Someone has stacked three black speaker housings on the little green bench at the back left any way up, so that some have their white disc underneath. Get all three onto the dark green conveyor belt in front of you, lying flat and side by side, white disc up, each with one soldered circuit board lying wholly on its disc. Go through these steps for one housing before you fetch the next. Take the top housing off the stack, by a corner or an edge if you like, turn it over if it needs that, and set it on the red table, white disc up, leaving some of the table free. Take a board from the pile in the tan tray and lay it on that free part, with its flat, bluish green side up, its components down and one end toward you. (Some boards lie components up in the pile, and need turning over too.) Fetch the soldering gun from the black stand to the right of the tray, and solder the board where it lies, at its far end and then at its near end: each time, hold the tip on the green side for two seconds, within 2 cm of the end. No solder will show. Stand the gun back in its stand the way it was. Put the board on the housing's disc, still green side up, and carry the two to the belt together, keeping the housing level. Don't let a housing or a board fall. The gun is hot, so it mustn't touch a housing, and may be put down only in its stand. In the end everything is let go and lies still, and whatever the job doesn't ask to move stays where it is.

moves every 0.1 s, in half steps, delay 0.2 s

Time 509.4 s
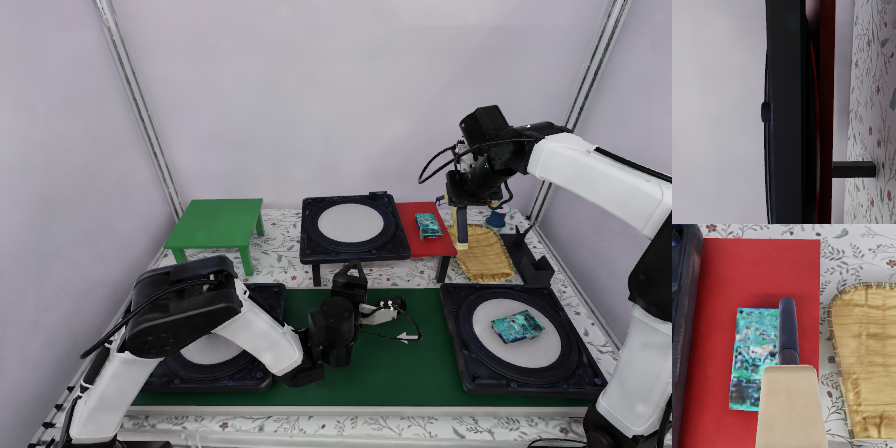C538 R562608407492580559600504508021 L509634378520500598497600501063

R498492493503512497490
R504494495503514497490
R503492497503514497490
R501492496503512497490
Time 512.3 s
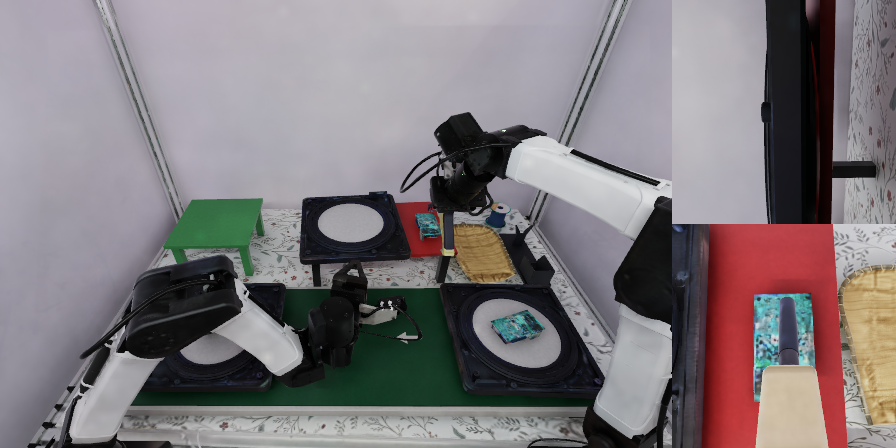C538 R556611405498582557600501502021 L509634378520500598497600501063

R498526506495498496490
R498526506495498496490
R497520503
R497516503
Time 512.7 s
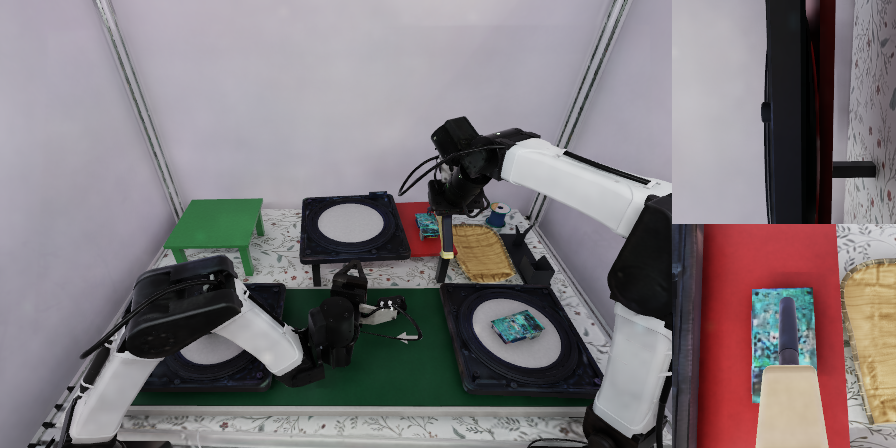C538 R556614405499583556600500502021 L509634378520500598497600501063

R498510501
R499510502
R499510502
R499510502
R499510502
R499508502
R498508501
R498508501
R498508501
R500508500
R501508498
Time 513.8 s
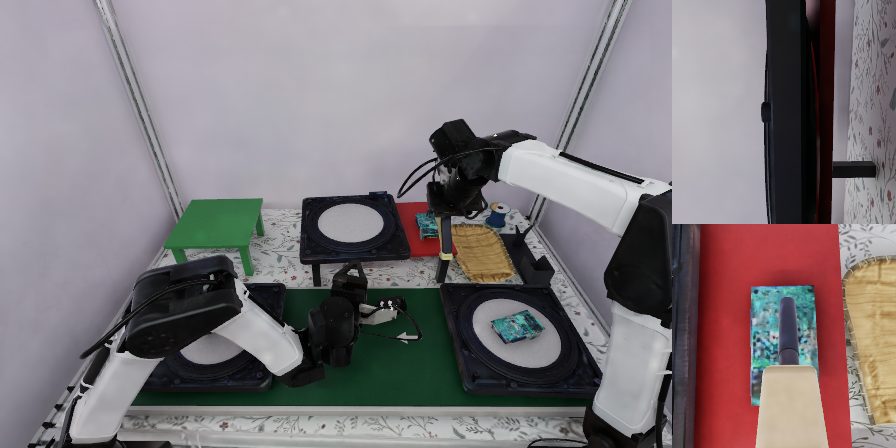C538 R556615406499583555600499502021 L509634378520500598497600501063

R501506498
R501506496
R501506496
R501506496
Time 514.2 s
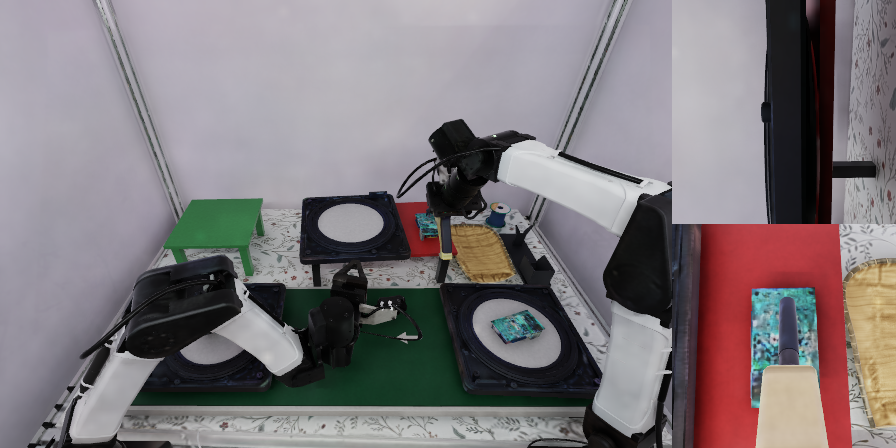C538 R555615406499583555600499503021 L509634378520500598497600501063

R499506496
R501506496
R499506496
R501506496
R499506496
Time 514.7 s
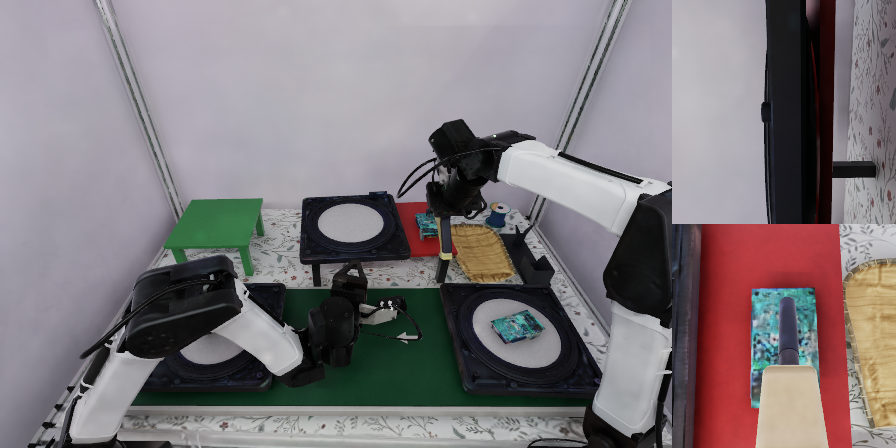C538 R555615406499583556600499503021 L509634378520500598497600501063

R501506496
R501506496
R502506494
R499506496
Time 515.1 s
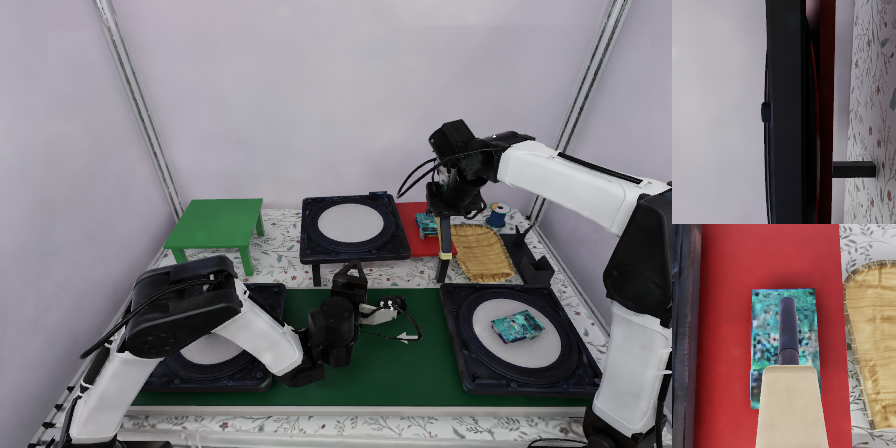C538 R555615406499583556600499503021 L509634378520500598497600501063

R500504494
R502504494
R501504496
R501504496
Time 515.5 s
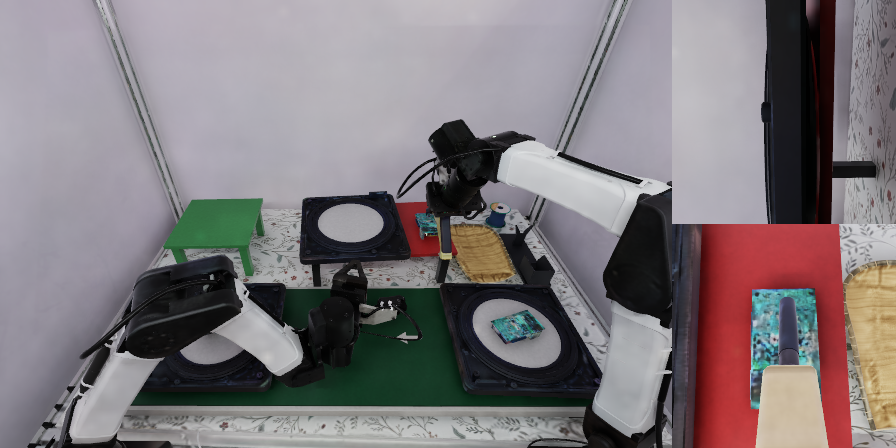C538 R555615406499583556600499503021 L509634378520500598497600501063

R501504496
R499504496
R499504496
R501504496
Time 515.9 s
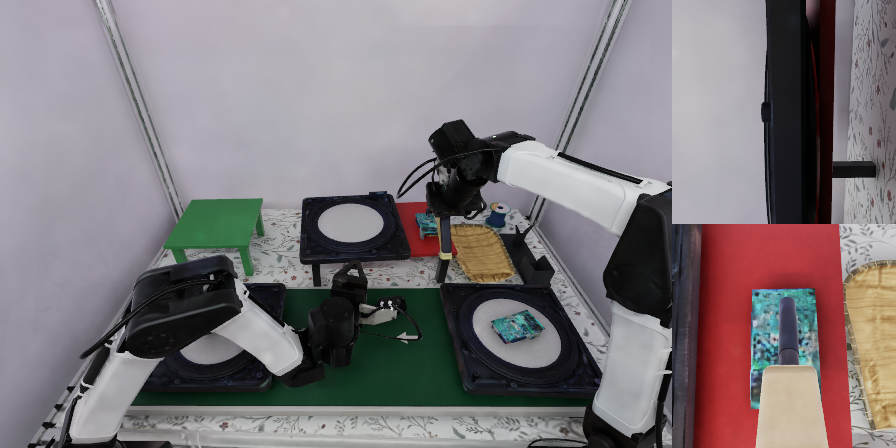C538 R555615406499583556600499503021 L509634378520500598497600501063

R501504496
R501504496
R501504496
R504488501504502501490
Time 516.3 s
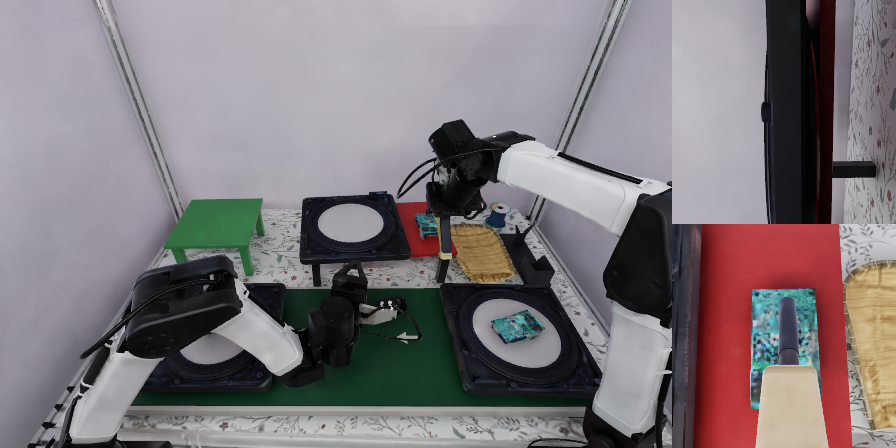C538 R555615406499583556600499503021 L509634378520500598497600501063

R505472506510502501490
R505458512516500503490
R504444516522500504490
R502444515522500504490
R500446513521500506490
R500446515521500506490
R500446515521500506490
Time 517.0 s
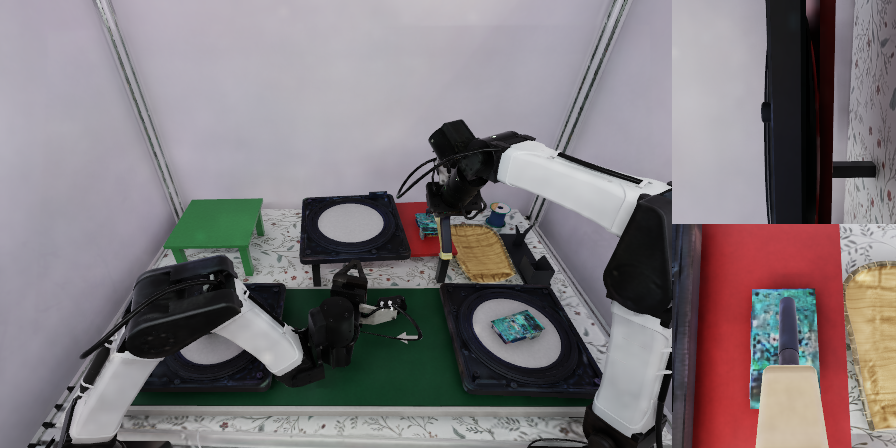C538 R555615406499583556600499503021 L509634378520500598497600501063

R498444514521500506490
R498444514521502506490
R500446515521502506490
R497448516519502506490
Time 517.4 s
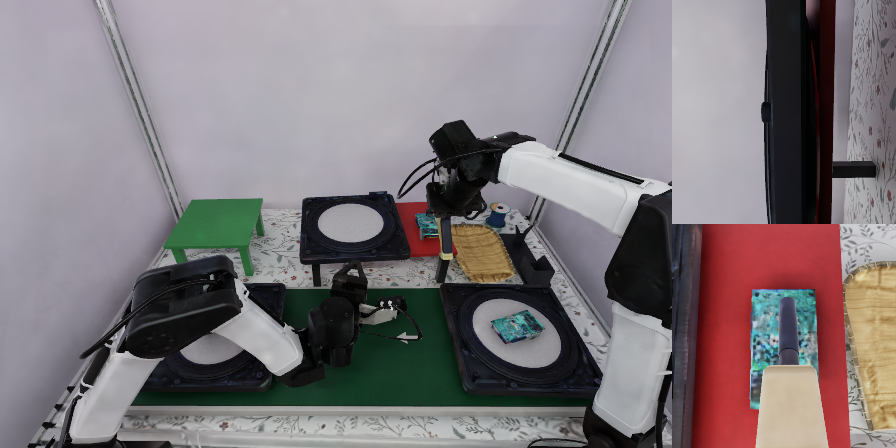C538 R556615406499583556600498504021 L509634378520500598497600501063

R497456516517502505490
R498470514513502504490
R498484512508502500490
R502492509
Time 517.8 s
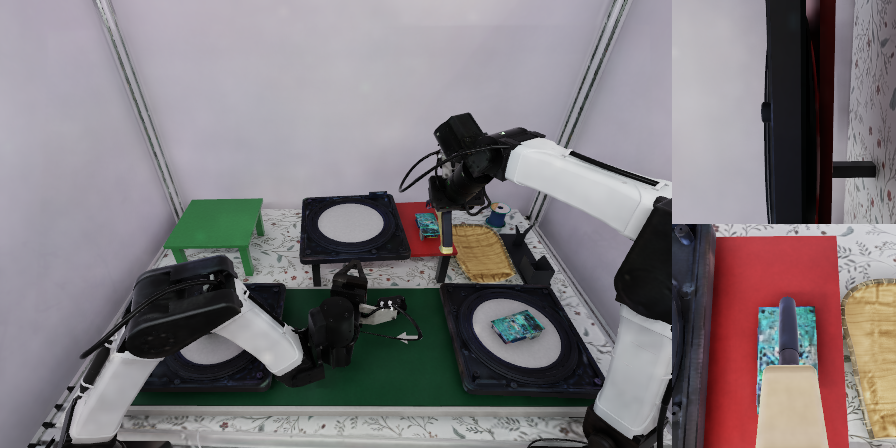C538 R555610407497579561600501504021 L509634378520500598497600501063

R501496504
hold
hold
hold
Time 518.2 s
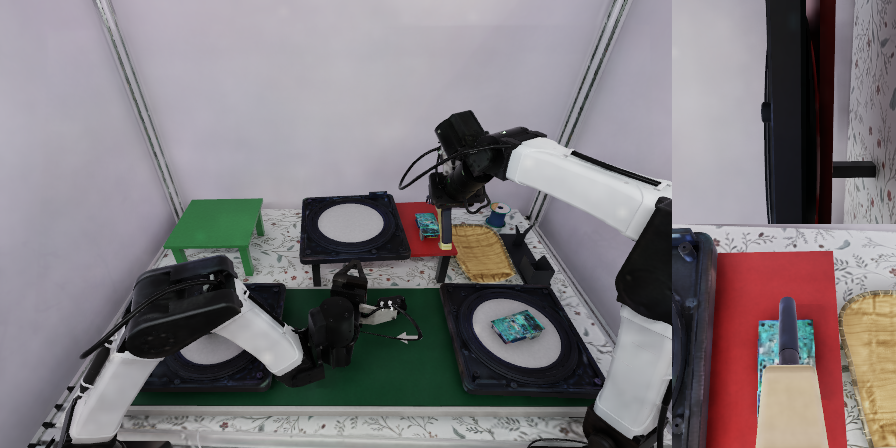C538 R555609408498578563600501503021 L509634378520500598497600501063

hold
R499498489
R500498479498500501490
R502498467
R504498457
R505504447495500503490
R502512444493500502490
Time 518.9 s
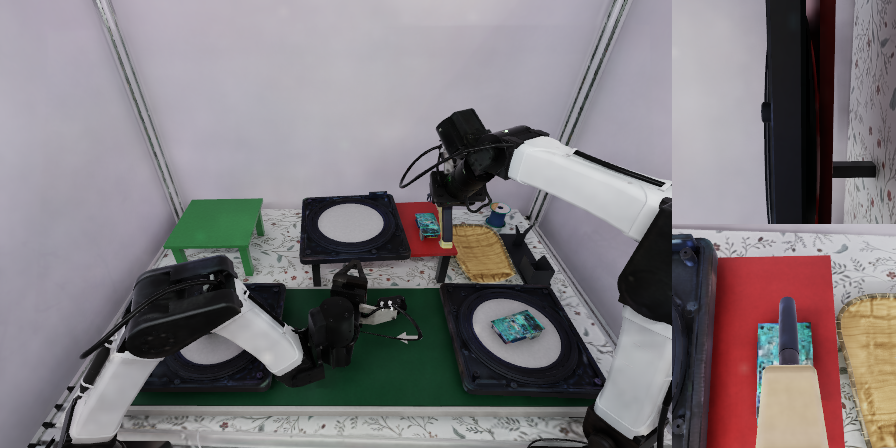C538 R556607407498577564600501503021 L509634378520500598497600501063

R501518446491500502490
R499522448489500501490
R500524446489500501490
R502524444487502500490
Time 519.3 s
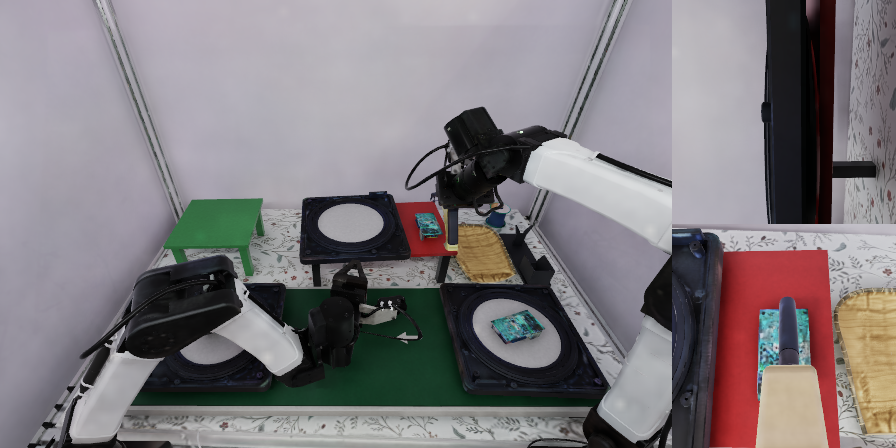C538 R557604402496576565600502504021 L509634378520500598497600501063

R503526442487502500490
R505528443487502500490
R506532454487502500490
R504540459484504497490
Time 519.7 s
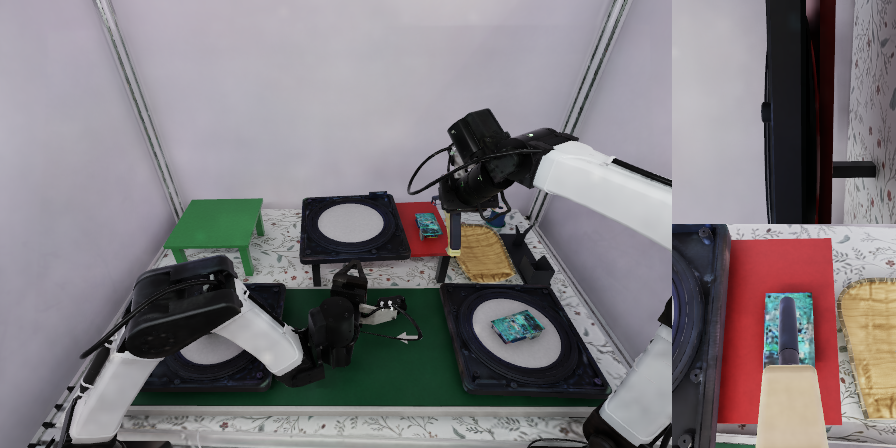C538 R556603396494576565600503505021 L509634378520500598497600501063

R502544467484504497490
R499552468483504495490
R501556469481502494490
R502554471483502495490
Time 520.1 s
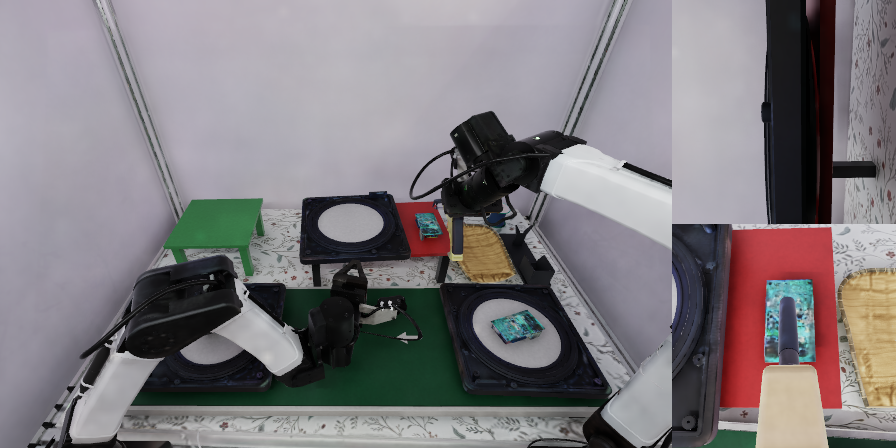C538 R556604393494576565600504505021 L509634378520500598497600501063

R503554476483502495490
R503554476483504495490
R500546479485504495490
R500542479485502495490
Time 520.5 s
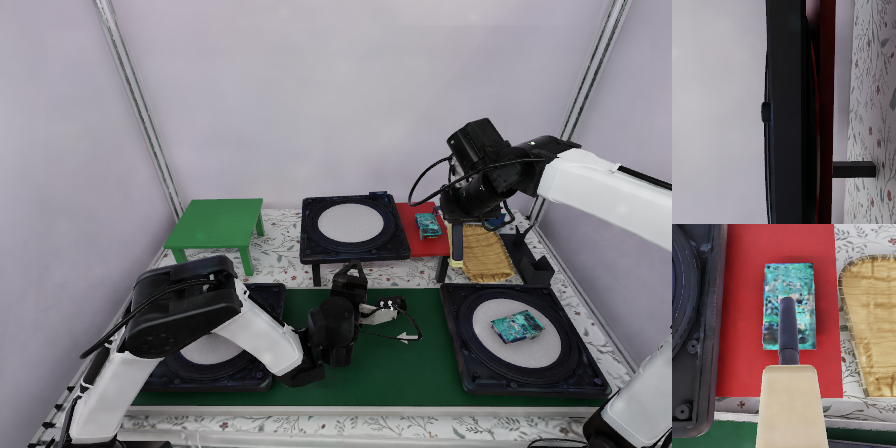C538 R556607392495578563600502505021 L509634378520500598497600501063

R502542480485502495490
R504544480485502495490
R503542482485502495490
R503540482487502496490
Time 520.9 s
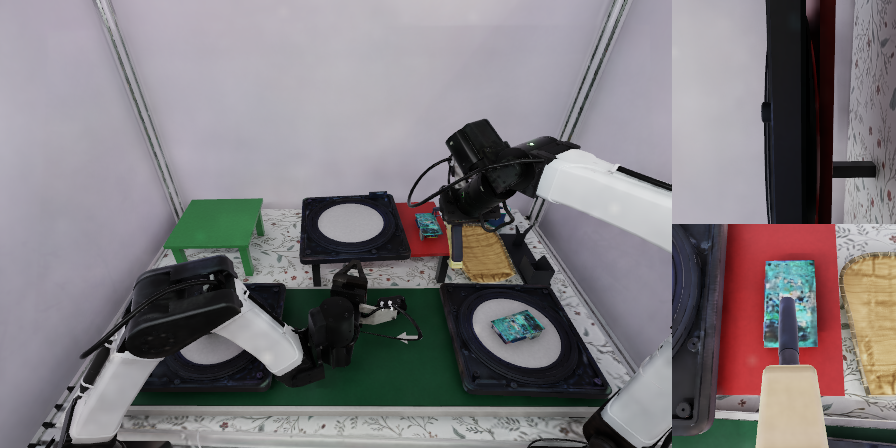C538 R556607391495578562600502505021 L509634378520500598497600501063

R500530487490502497490
R498520493492500498490
R498512499
R499504502
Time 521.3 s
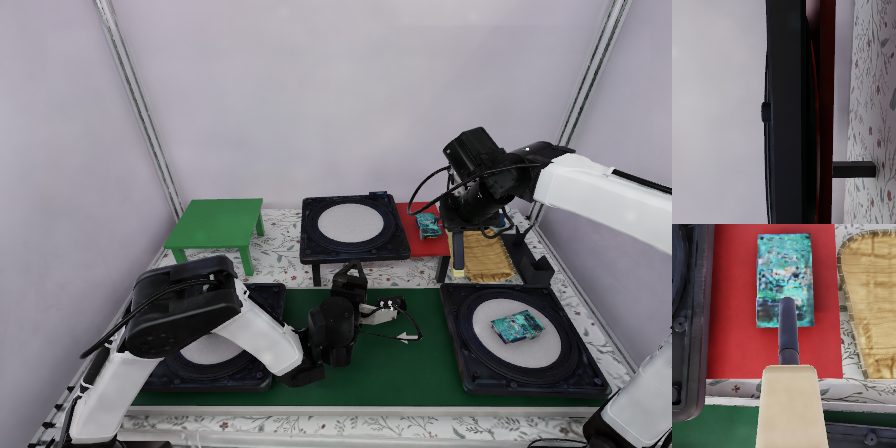C538 R556611389497581558600501504021 L509634378520500598497600501063

hold
R499494502
R499494502
R499494502
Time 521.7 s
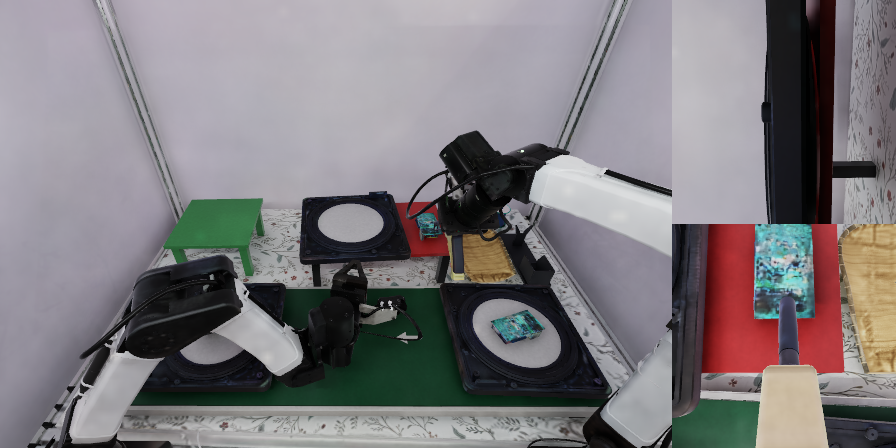C538 R556613389498582557600500503021 L509634378520500598497600501063

R499494502
R499494502
R499494502
R499494502
R499494502
R497498503
R497502503
R497506503500500500490
R496510505
R496514505498500499490
R496516507496500499490
R496520507
R496520507495500496490
R496514505
R496510505
R497506503
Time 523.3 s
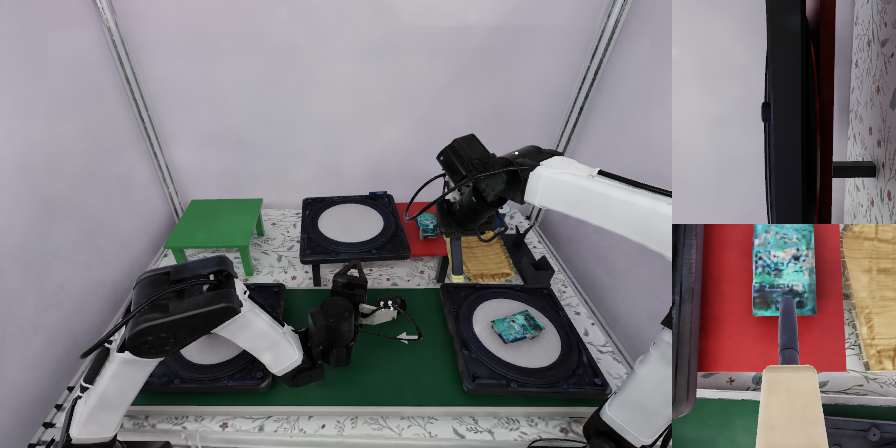C538 R556615389499584555600499503021 L509634378520500598497600501063

R497506503
R499506504
R497506503
R499506504
R499506502
R500506500
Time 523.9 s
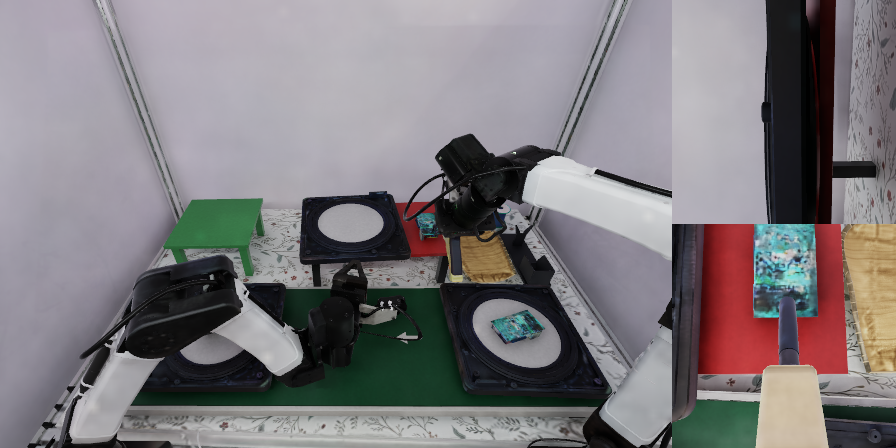C538 R556615390499584555600499503021 L509634378520500598497600501063

R501506498
R501506498
R501506498
R501506498
R501506498
R501506498
R501506498
R501506498
R501506498
R501506498
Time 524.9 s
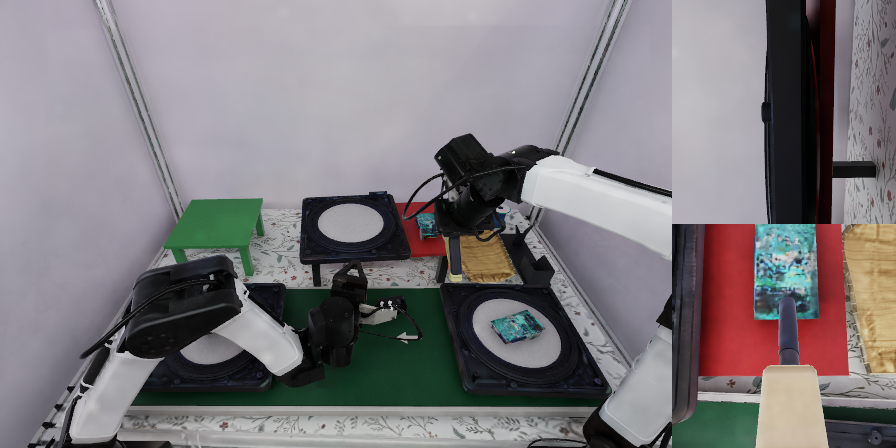C538 R556615390499584555600499503021 L509634378520500598497600501063

R501506498
R501506498
R501506498
R501504498
